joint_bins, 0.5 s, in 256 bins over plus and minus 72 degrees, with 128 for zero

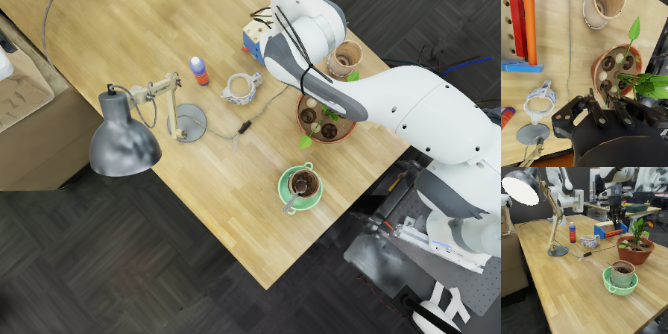R joints 13 53 -27 -62 21 93 -104, 686 -27 191, -29 3 -96, -96 -2 29, 26. Camera 578 331 1051, 6 -7 -100, -77 -64 0

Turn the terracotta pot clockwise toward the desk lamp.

128 129 128 126 127 130 126 76
